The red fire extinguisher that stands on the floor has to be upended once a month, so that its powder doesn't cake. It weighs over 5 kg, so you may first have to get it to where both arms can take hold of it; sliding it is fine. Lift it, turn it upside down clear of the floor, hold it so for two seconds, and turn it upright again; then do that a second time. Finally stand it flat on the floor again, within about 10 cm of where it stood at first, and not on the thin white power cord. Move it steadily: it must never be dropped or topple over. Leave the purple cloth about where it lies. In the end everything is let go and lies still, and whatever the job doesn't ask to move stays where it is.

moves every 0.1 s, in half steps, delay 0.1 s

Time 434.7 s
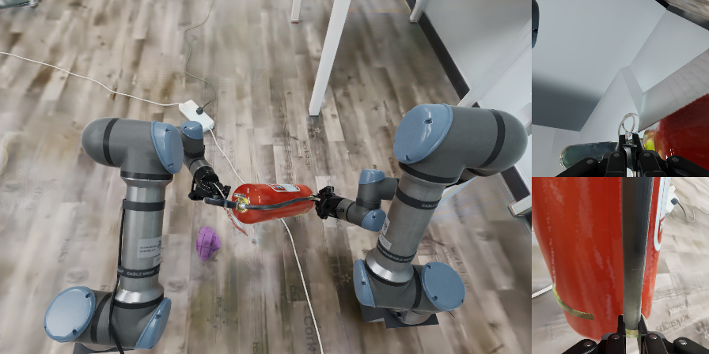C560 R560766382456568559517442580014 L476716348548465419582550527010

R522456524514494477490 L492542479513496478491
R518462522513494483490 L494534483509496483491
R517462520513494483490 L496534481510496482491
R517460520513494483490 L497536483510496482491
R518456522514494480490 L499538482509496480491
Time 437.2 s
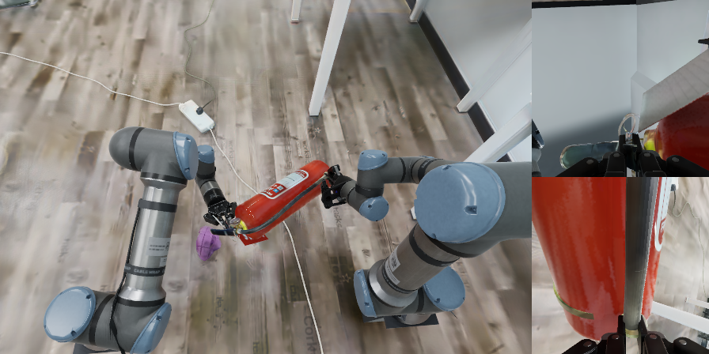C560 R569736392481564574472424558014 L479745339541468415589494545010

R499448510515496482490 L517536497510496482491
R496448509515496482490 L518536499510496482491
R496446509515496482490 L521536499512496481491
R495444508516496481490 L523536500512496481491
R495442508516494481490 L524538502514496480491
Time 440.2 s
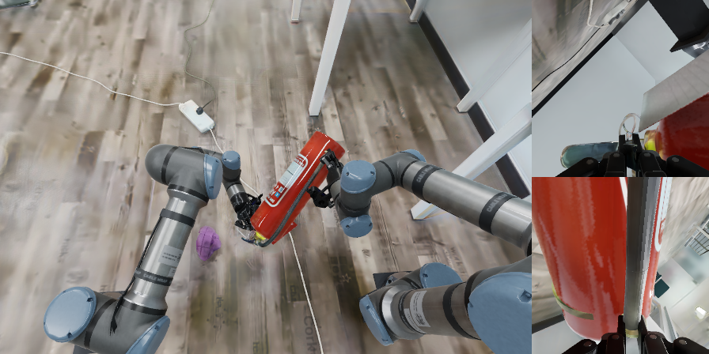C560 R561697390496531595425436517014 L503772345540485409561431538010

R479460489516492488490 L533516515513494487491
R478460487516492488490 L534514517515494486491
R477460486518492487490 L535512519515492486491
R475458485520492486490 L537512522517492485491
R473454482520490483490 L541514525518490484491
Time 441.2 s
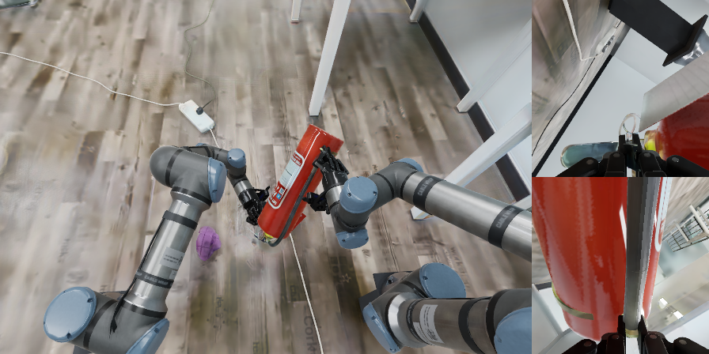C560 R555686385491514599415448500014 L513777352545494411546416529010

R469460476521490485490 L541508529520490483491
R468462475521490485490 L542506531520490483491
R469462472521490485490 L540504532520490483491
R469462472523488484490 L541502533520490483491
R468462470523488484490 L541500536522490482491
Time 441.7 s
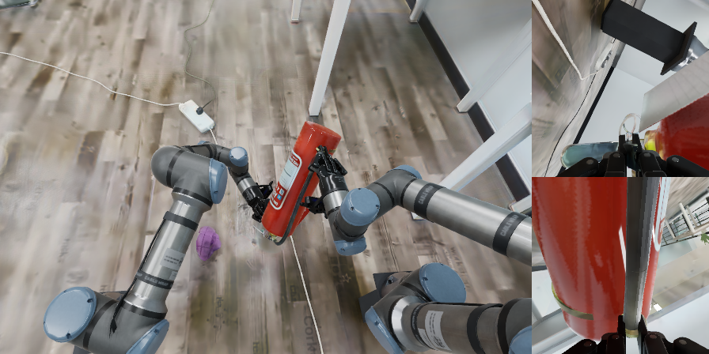C560 R550682382487505599411456490014 L519779356550499413537410522010

R469464472521490485490 L540498535520490483491
R468466470521488485490 L539496537520490483491
R467466469522490487490 L537492538520490483491
R466466467524488486490 L538490540523490484491
R467466464524488486490 L536490541523488484491
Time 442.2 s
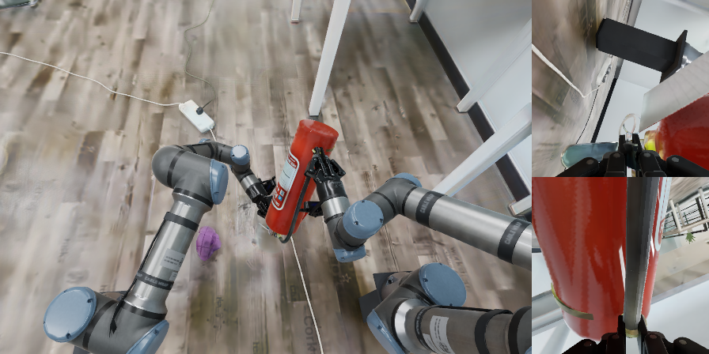C560 R546678378482496598408465481014 L524780360554503416528405514010

R469468468522490487490 L535490539523490484491
R469472465522490487490 L535488542523490484491
R468474463522490487490 L534486540521490485491
R468474463524490486490 L533484543523490484491
R467474461524490486490 L534482545523490484491
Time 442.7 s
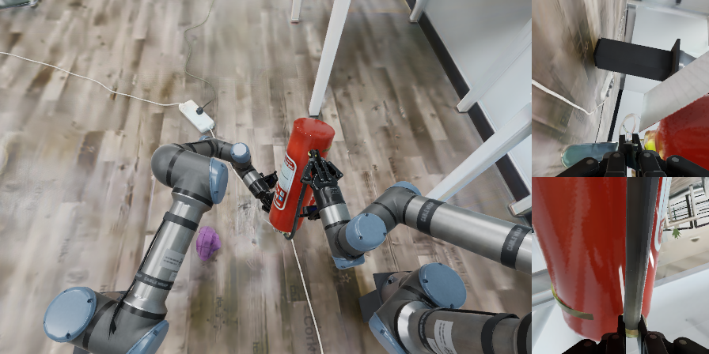C560 R542675373476487596407475473014 L528779366559508419520402505010

R469476460522490487490 L531482544523490484491
R471478459522490487490 L530480545523492484491
R470480458523492488490 L528478546524492486491
R471482457523492488490 L528476546524494486491
R472484458523494488490 L526476547524494486491
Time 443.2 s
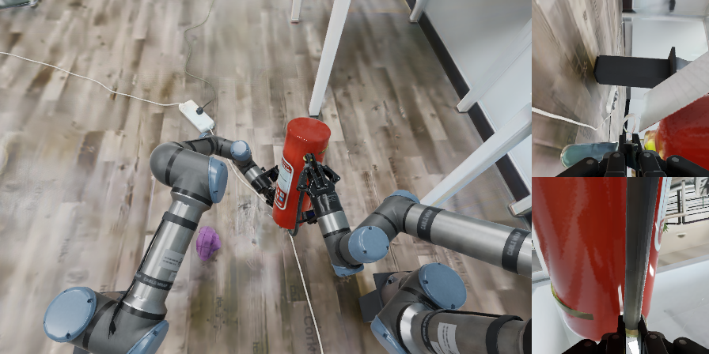C560 R538672367471478593407486467014 L532778372563512423513401494010

R473486460523494488490 L525476546522494487491
R477488465520494490490 L522478540519494489491
R479490469518496491490 L518478538517496490491
R481490469516496492490 L516478535518496491491
R482492471515498493490 L513478534516498492491
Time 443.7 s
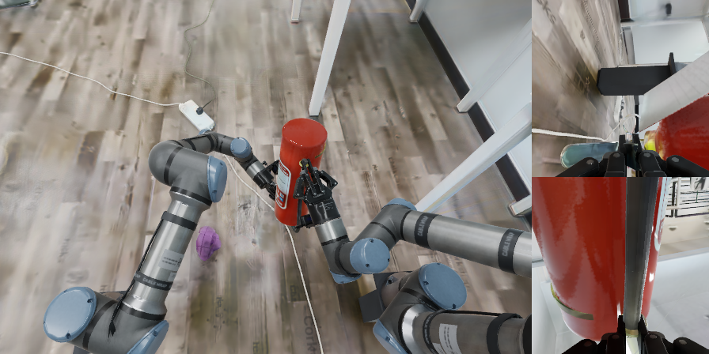C560 R535671362467471590407495464014 L535776377565516426507401485010

R483492473516498495490 L511478530516498492491
R484494474514498496490 L510478529515498493491
R487494478512498497490 L511478526513498494491
R490494480511498496490 L510480524512498493491
R491496482510500497490 L511480522510498494491
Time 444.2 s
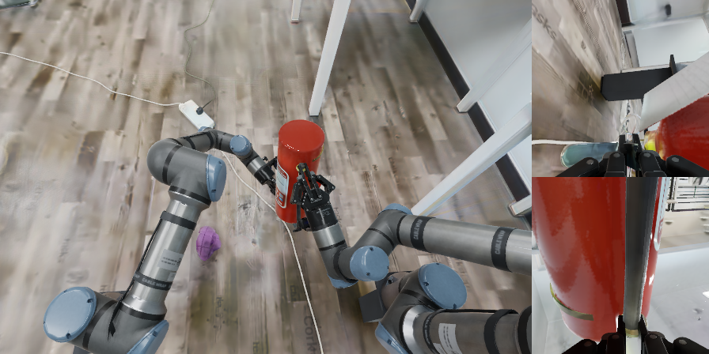C560 R532671358465466587407500463014 L536774380566519427504403478010

R492496484510500497490 L510482520510498494491
R491496485508500498490 L510482520509498495491
R492496486508500498490 L509482518510498497491
R493496488506500499490 L509482518508498498491
R496496489506500499490 L508484516507498496491
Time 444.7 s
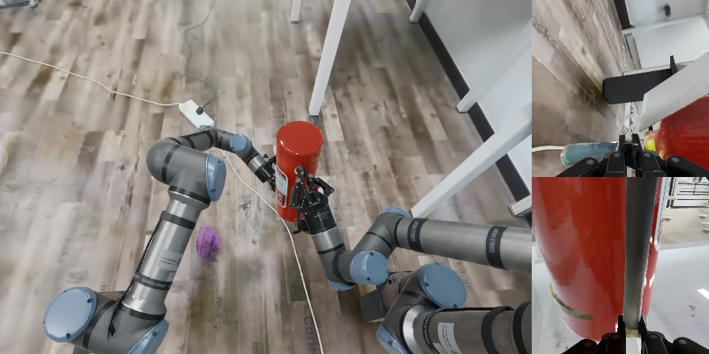C560 R531671356464463586407503463014 L537773382567521429503403474010

R496496489 L507484515505498497491
R497496490506500499490 L506486513505500497491
R497496490 L507484515505500497491
R495496491 L507484515507500496491
R495496491504500500490 L507484515507500496491
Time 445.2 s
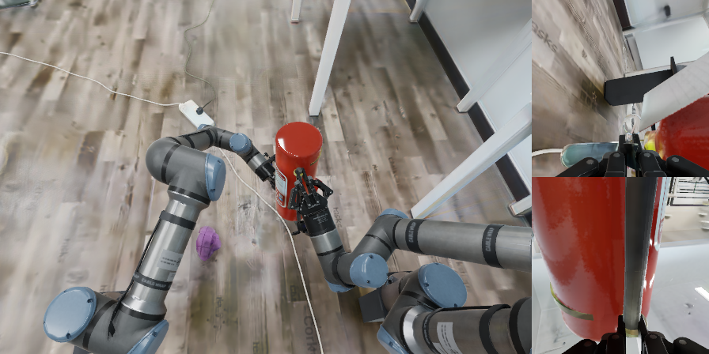C560 R531671355464461585407505463014 L537772383567522429502404472010

R495496491504500500490 L506486513506500499491
R497496490 L506484513506500499491
R498496492506500499490 L506484513506500499491
R498496492 L506484513506500499491
R498496492506500499490 L506484513505500497491
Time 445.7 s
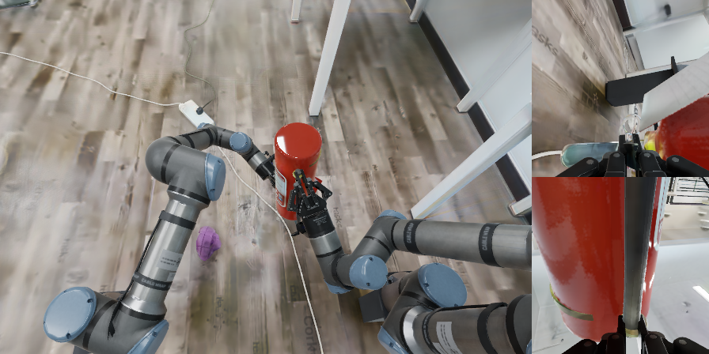C560 R530671354464460584407507463014 L537772384567523429501405470010

R496496493 L506486513505498497491
R496496493 L504486511
R497496495 L505486509
R498494497 L505488509
R498496497 L504488507
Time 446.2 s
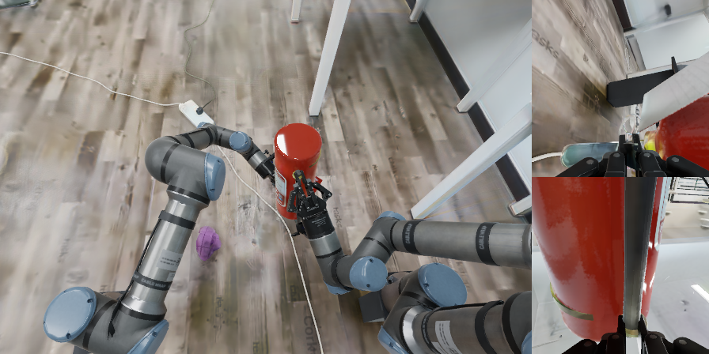C560 R530671353463459583407508463014 L537772385567524430500405469010

R499494498 L504488507
R499494498 L504488507
R499496498 L504490507
R499496498 L503490505
R499496498 L505490504
L505490504
L505490504
L503490505
L503492505
L503492505
L503492505
L503494505
L503494505
L503494505
L503494505
L502494503
L502494503
L502494503
L502494503
L502494503
L502494503
L502494503
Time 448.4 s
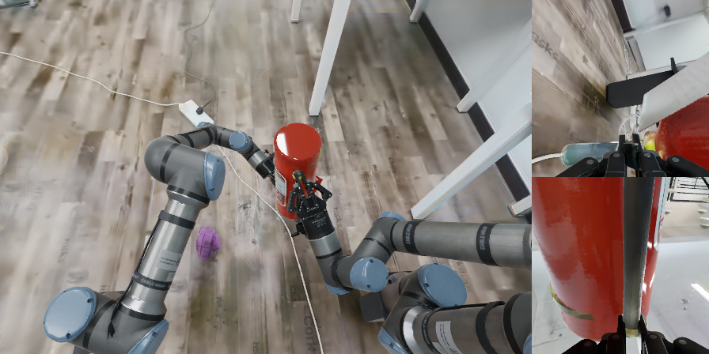C560 R530670352463458583407508463014 L538771385567524430500405468010

L503494505
L502494503
L503494505
L502494503
L502494503
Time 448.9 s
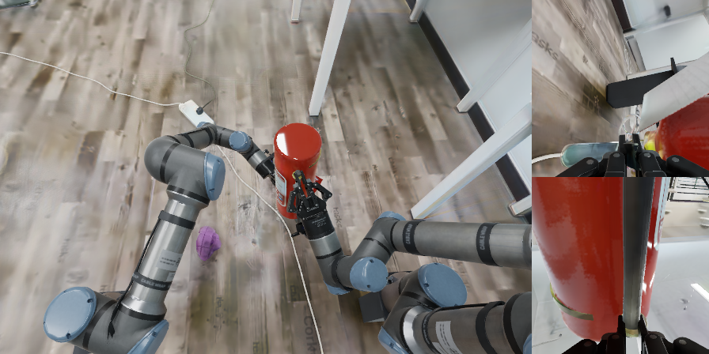C560 R530670352463458583407508463014 L538771385567524430500405468010

L502494503
L502494503
L502494503
L502494503
L502496503
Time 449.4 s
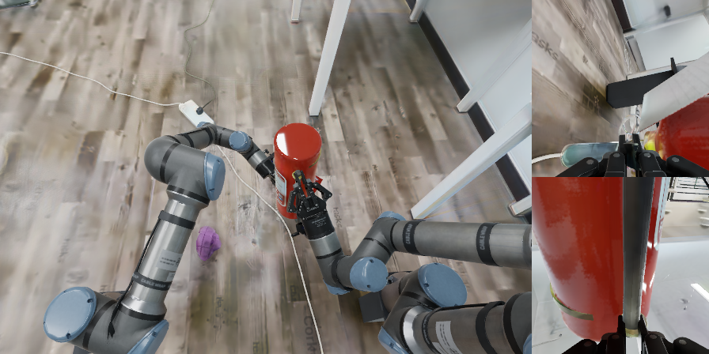C560 R530670352463458583407508463014 L538771385567524430500405468010

L502496503
L502496503
L502496503
L502496503
L502494503
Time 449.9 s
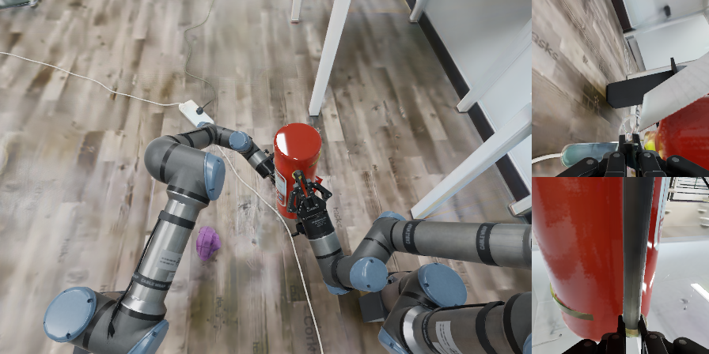C560 R530670352463458583407508463014 L538771385568524430500405468010

L502494503
L502494503
L502496503
L502496503
R502500503498500501490 L503498501
R504500507497500502490 L502502499498500501491
R507498515492500502490 L500506493494500501491
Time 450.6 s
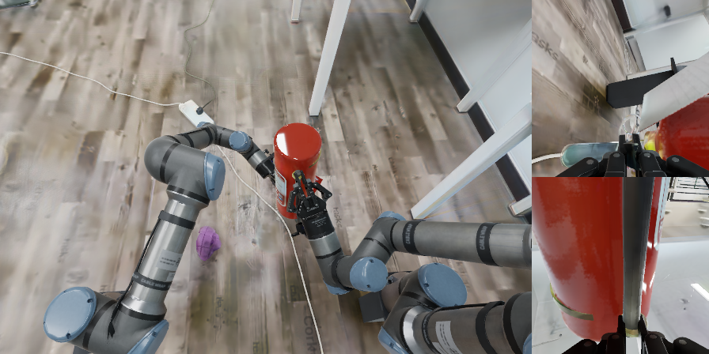C560 R530670353463458583407507463014 L538771385568524430500405468010

R511498522489500504490 L499510487489500504491
R515500528484500505490 L495516477484500505491
R519500535481500507490 L493518469481500507491
R521500539477500509490 L492520463477500509491
R522500540477502512490 L490520460476502510491
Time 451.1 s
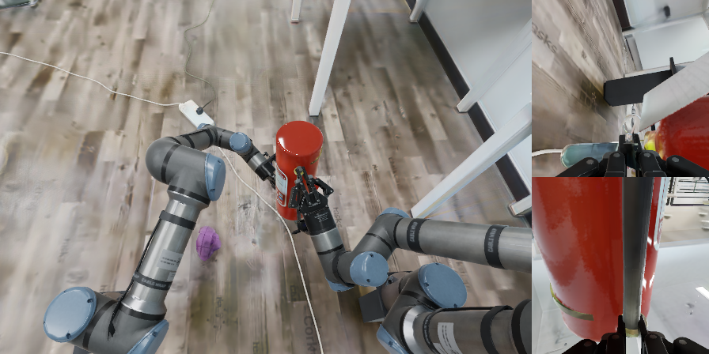C560 R532670357464464586407502462014 L537773383567520429503403475010

R523500542477502512490 L489520458477502512491
R521502534480502510490 L490516464480502510491
R523502535480504510490 L488514465480502510491
R523506535480504510490 L485514464480504510491
R524508537478506511490 L482516459479504512491
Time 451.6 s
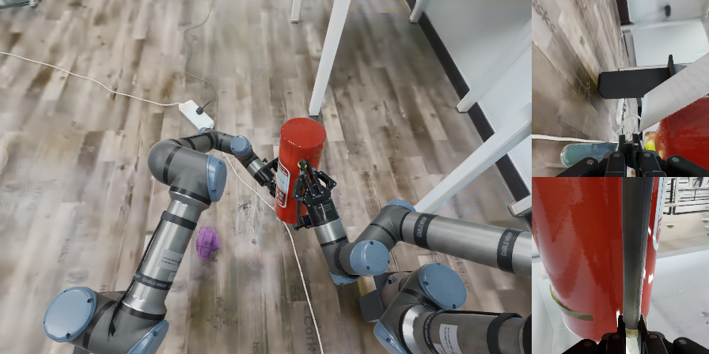C560 R535670362467471590407493463014 L535775377565516426508401485010

R527508540479506512490 L481516458478506513491
R529510541478506513490 L479516457478506513491
R523508530483506510490 L484512465483504510491
R523510530483506510490 L482510466481506511491
R525510529481506511490 L481508465481506511491
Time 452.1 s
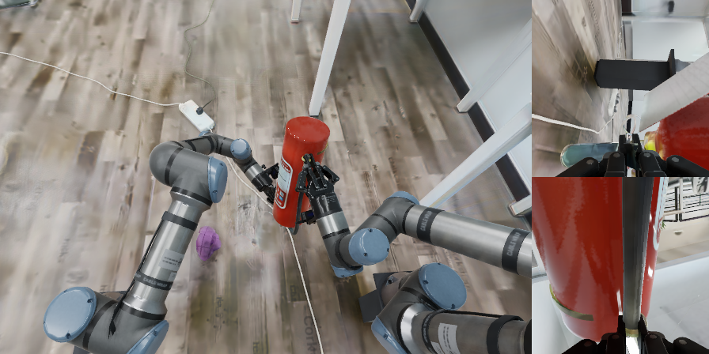C560 R538672368471479593407484467014 L532777372563512423513401495010

R527512533479508512490 L477508462479508512491
R528514535479508515490 L475508462479508515491
R528514535480510514490 L475508462479508515491
R530518534479510515490 L473506463479508515491
R530520534479510515490 L470506462479510515491
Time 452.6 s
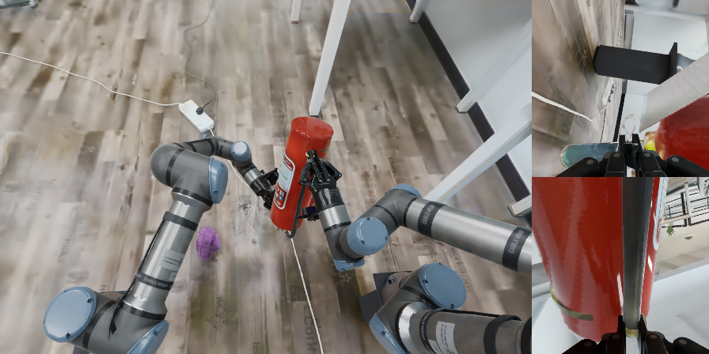C560 R542673373476487596407474473014 L529778366559508419520402505010

R530522534479510515490 L469506460477510516491
R531524532479510515490 L466504460477510516491
R530522531479510515490 L467504461479510515491
R529524529479510515490 L466502462479510515491
R529526529479510515490 L465500465479510515491
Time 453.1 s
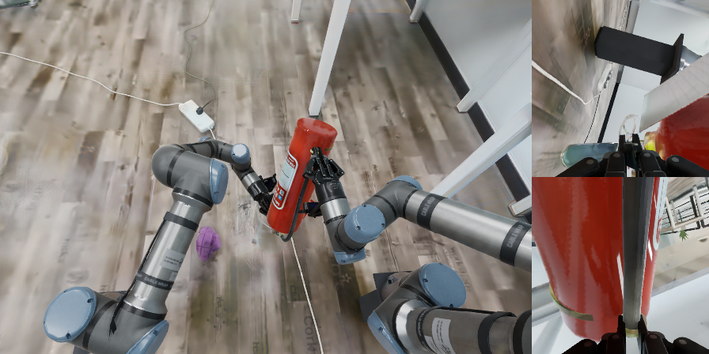C560 R546677378481496598409464481014 L524779361554504416528405514010

R531528528480512517490 L462498464478510518491
R531528528480512517490 L462496464478510518491
R530528526482512516490 L463496466480510517491
R529530525482510516490 L463494466480510517491
R529532525479510515490 L463494469480510517491
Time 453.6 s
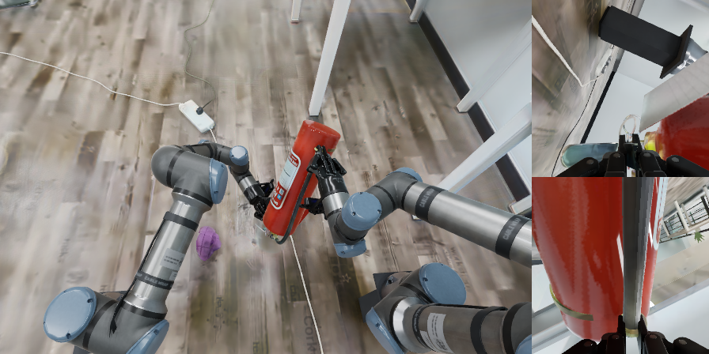C560 R550681382487505599411455490014 L519778356550499413537410522010

R529534525479510515490 L460492468478510518491
R528534523480510517490 L460490468478510518491
R525532522480510517490 L461490470479510515491
R526534519480508517490 L461488470480510517491
R526536519480508517490 L462486472480510517491
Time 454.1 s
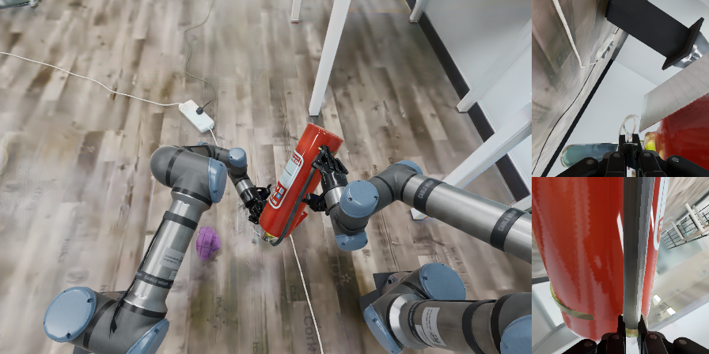C560 R555686386491514599415447500014 L513777351545495411546416529010

R525538518480508517490 L460486473478510518491
R525538518480508517490 L460484473478510518491
R523536519483510518490 L458482474478510518491
R522538517483508518490 L459480475478508518491
R524540516483508518490 L459480475480508517491
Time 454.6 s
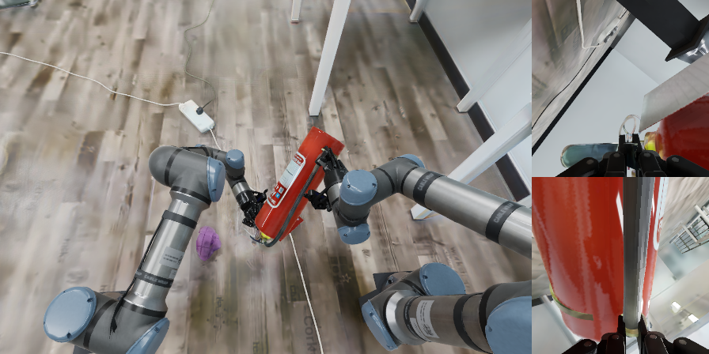C560 R559692388494524597421440510014 L507775348542489410555424535010

R524540516483508518490 L460478477481508519491
R523540514481508519490 L460476480481508519491
R523540514481508519490 L460474480481508519491
R516530511485506514490 L467478485485506514491
R516530511485506514490 L469478484485506514491
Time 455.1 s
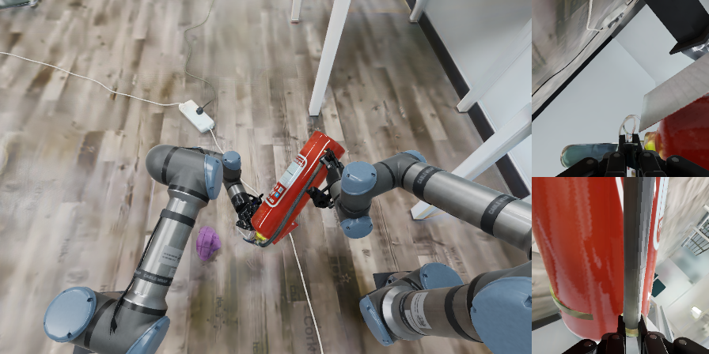C560 R562698390495533594427434519014 L502772344540484410563433539010

R515532510486506515490 L468476486485506514491
R518536510486508515490 L466474486484506517491
R518540510484508517490 L465470484483508518491
R518542510484508519490 L462470483481508519491
R514534508486506515490 L468474486483506515491
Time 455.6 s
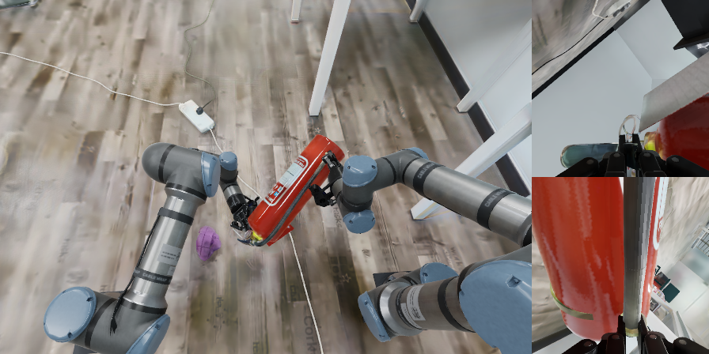C560 R564704392495540592433431527014 L497769342538480410569442542010

R513536506486506515490 L469472488484506517491
R513536506486504515490 L469472488484506517491
R513540506487506517490 L469468488484506517491
R513542506485506518490 L468466489484506519491
R515546505485506518490 L467464487484506519491
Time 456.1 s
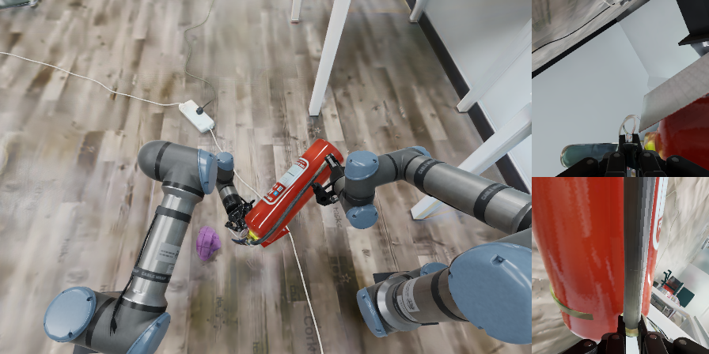C560 R566710393494546589440427533014 L493765341538476410575451544010

R514540503486504515490 L470470490486506515491
R511540503486504515490 L472468492486506515491
R510542501487504517490 L472468492486506515491
R510544501485504518490 L472464492485506518491
R509548499485504518490 L470462493484506519491
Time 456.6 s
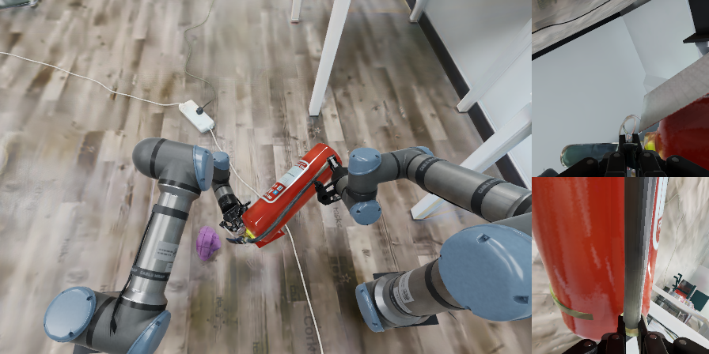C560 R568716394491551585448425540014 L489760340538473411580461546010

R509550499485506518490 L470462493484504519491
R509542499487504517490 L473466493484504517491
R506542499487504517490 L475464494487504517491
R505544497487504517490 L476464496487504517491
R505546497488504519490 L475460497485504518491
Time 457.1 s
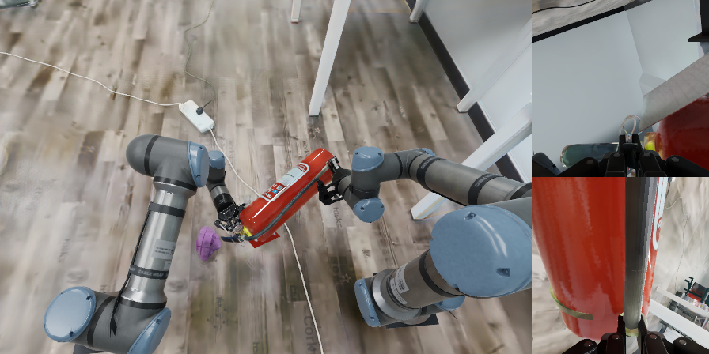C560 R569723394488556582456423547014 L485755339539471413584473547010

R504548495486504520490 L475458497485506521491
R502550496486504520490 L475458497485506521491
R502544496487504517490 L477462497487504517491
R501544495487504517490 L478462499487504517491
R501544495488504519490 L478460499487504517491
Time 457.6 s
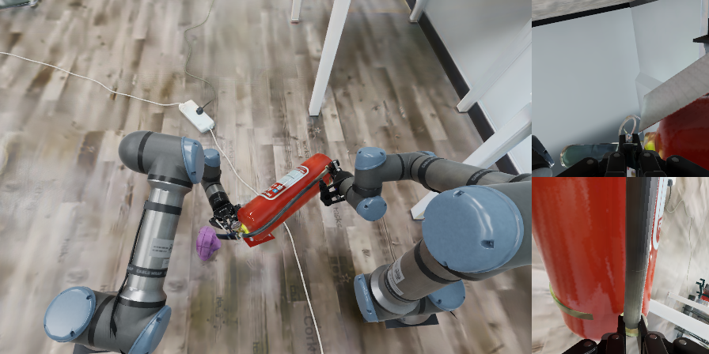C560 R569730393484560578464423553014 L482750338540469414587484546010

R500546493488504519490 L479458501486504520491
R499548491487504522490 L478456502486506520491
R498550492487504522490 L478454502485506521491
R498542492488504519490 L482460501487506517491
R497542490488504519490 L483460503487506517491
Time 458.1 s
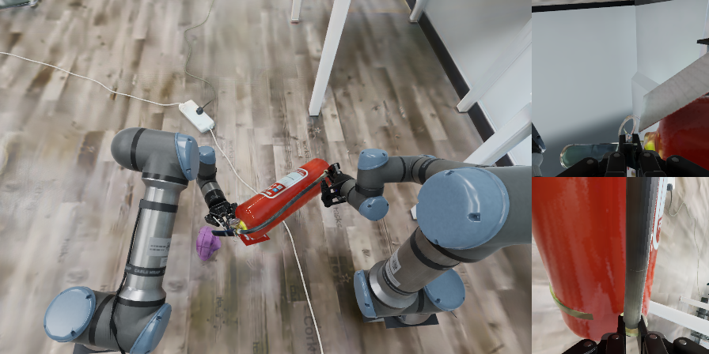C560 R569737393479563574474423558014 L479744339542468415589496545010

R497542490488504519490 L483458503488506519491
R494544490488506519490 L484456505486506520491
R493548488486506520490 L484454505486506520491
R493548488487506522490 L485452507485506521491
R493542488490504518490 L487458506488504519491
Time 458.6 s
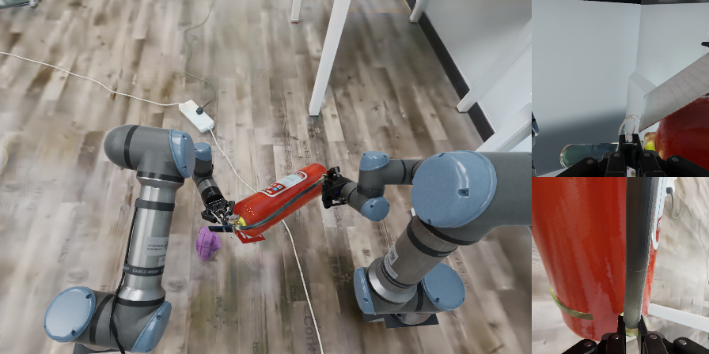C560 R568743392475566571483425563014 L477738340543467416590508543010

R492542486490504518490 L488458507488506519491
R491542485488504519490 L488458507488506519491
R491544485488506519490 L489456509486506520491
R490546483487506522490 L490454511486506520491
R487546482487506522490 L490452511485506521491
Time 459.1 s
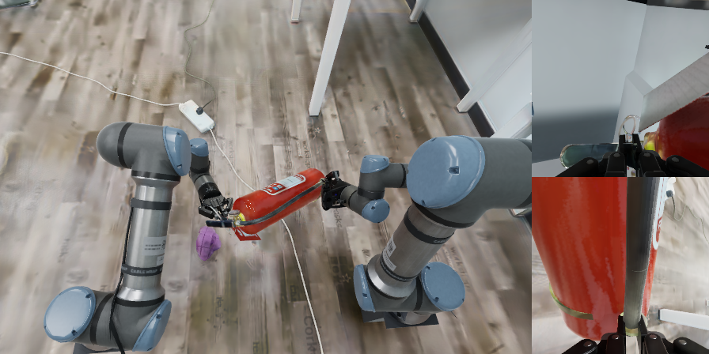C560 R567749390470567568492427568014 L476732341544466417590520540010

R491538485488504519490 L492458510487506517491
R488538484488504519490 L493458511487506517491
R487538482488504519490 L494458513488506519491
R486540480486506520490 L495456515486506520491
R483542480486506520490 L496454516486506520491
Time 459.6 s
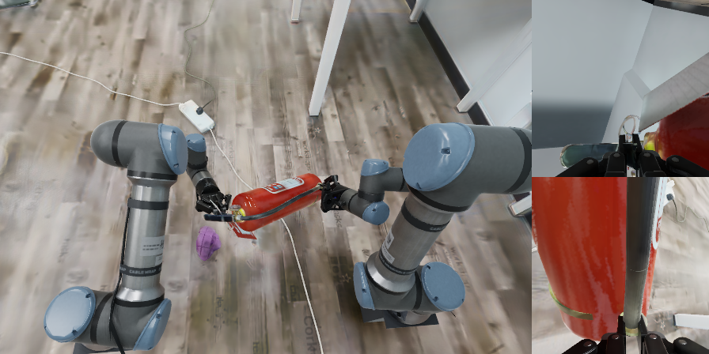C560 R565755388465567565501431572014 L475727343545466418588531536010

R482544478486506520490 L496452516486506520491
R486536480490506518490 L497460514489506516491
R485536479488506519490 L499460514488506519491
R483536480488506519490 L500458516488506519491
R481538476486506520490 L501456518486506520491
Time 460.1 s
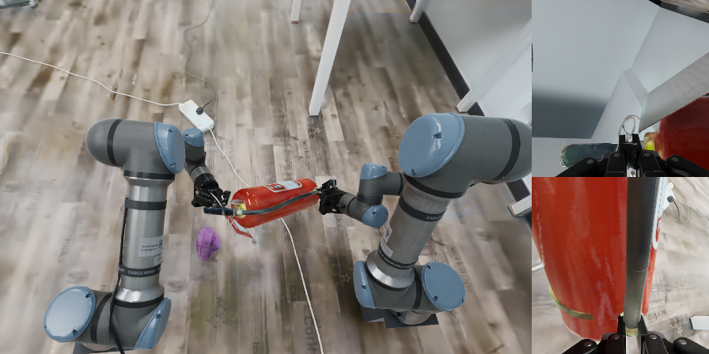C560 R563761386460567562510436576014 L475721345547465419585542531010

R479540477485506521490 L502454520486506520491
R478540476485506521490 L503454521485506521491
R482534478487504517490 L503462517487506517491
R479532477487504517490 L504462519487506517491
R478532476487504517490 L507460519487506517491
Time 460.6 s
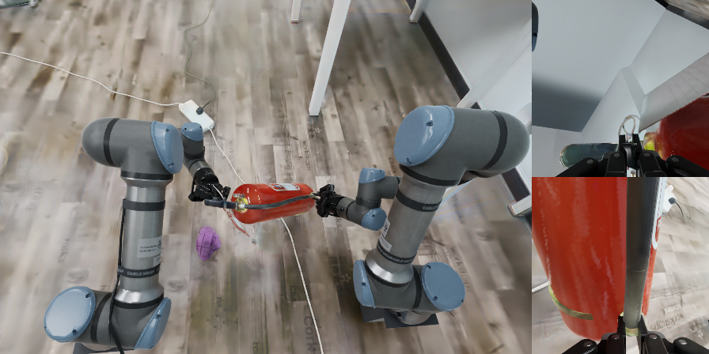C560 R560766383455567559519442579014 L476715348548465420581552526010

R476534475486504520490 L508458521485506518491
R475536473485504521490 L509456523485506521491
R474536472483504522490 L511456522485506521491
R478528476487504517490 L509464518487504517491
R477528477485504518490 L511464519487504517491
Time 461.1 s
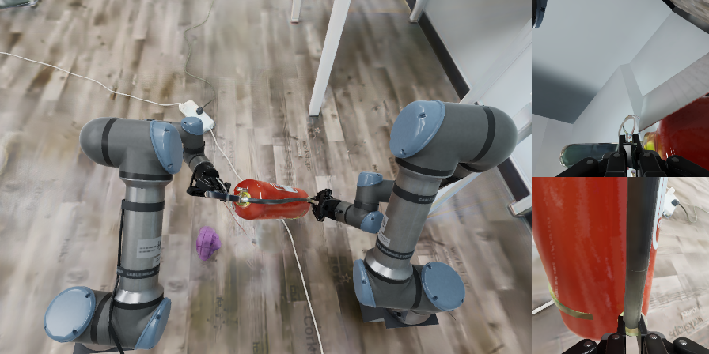C560 R556771380449566556526450583014 L477709351549464421576562520010

R475528478485502518490 L512464521487504517491
R471528475484502519490 L515462521485504518491
R469530472485502521490 L516460523484504519491
R468530470483502522490 L518458522485504521491
R474524476487502517490 L515466517487502517491
